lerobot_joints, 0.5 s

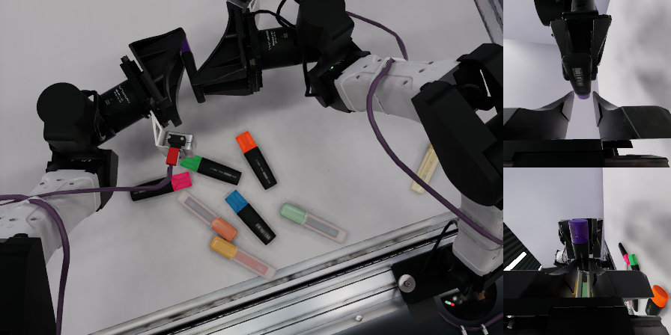R joints 17 124 64 57 -61 97, 392 -2 148, 19 98 -3, -18 1 -98, 26. L joints -21 122 60 59 57 85, 451 11 141, 23 -97 -3, -14 0 -99, 42. Camera 174 -1 734, 13 -5 -99, -32 -95 0
{"right_j1.pos": 17.4, "right_j2.pos": 124.3, "right_j3.pos": 63.6, "right_j4.pos": 57.3, "right_j5.pos": -61.0, "right_j6.pos": 96.7, "right_grip.pos": 29, "left_j1.pos": -20.6, "left_j2.pos": 121.9, "left_j3.pos": 59.7, "left_j4.pos": 58.6, "left_j5.pos": 56.6, "left_j6.pos": 84.8, "left_grip.pos": 47}

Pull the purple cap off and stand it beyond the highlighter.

{"right_j1.pos": 17.7, "right_j2.pos": 123.2, "right_j3.pos": 61.9, "right_j4.pos": 57.9, "right_j5.pos": -60.5, "right_j6.pos": 96.7, "right_grip.pos": 10, "left_j1.pos": -20.5, "left_j2.pos": 122.8, "left_j3.pos": 61.3, "left_j4.pos": 57.7, "left_j5.pos": 56.8, "left_j6.pos": 85.0, "left_grip.pos": 9}
